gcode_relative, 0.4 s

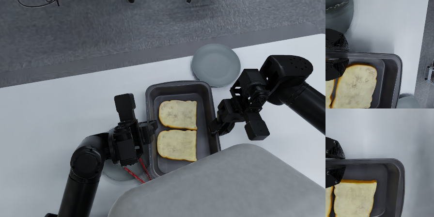R 296 -176 81, -29 27 -92, 6 96 26, 13. L 367 48 79, 45 -25 -86, -5 -97 25, 14. Camera 148 31 873, 32 -4 -95, -14 -99 0

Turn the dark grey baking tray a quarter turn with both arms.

T1 G91 G1 X-1.4 Y-5.2 Z-1.9 A0.2 B0.0 C5.7 S0.0
T2 G91 G1 X-23.9 Y0.9 Z-2.1 A0.1 B-0.3 C5.6 S0.0
